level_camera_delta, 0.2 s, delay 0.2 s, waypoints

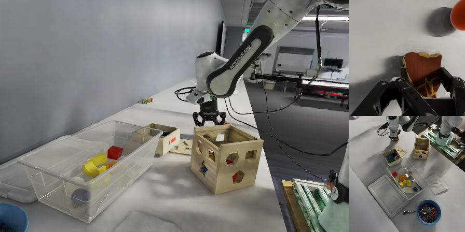R 185 332 903, 21 96 20, 95 -15 -26, 57. Camera 357, 2 29 96, 100 -8 0

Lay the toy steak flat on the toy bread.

R501500499500501499512
